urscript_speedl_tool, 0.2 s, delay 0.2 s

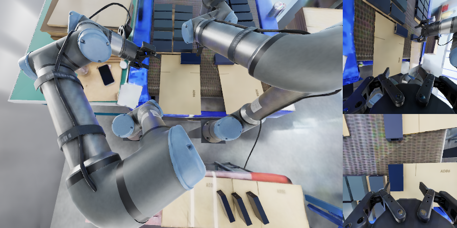R 175 637 583, 1 100 -1, -4 0 -100, 87. L -87 497 377, 70 71 10, 70 -71 10, 88. Camera 911, 0 98 22, 100 0 0

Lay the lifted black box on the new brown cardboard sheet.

speedl(in_tool([0.000, 0.005, -0.009, 0.00, 0.00, 0.00]), a=5) # right
rq_move(0) # right
speedl(in_tool([0.000, 0.000, 0.000, 0.00, 0.00, 0.00]), a=5) # left
rq_move(1) # left
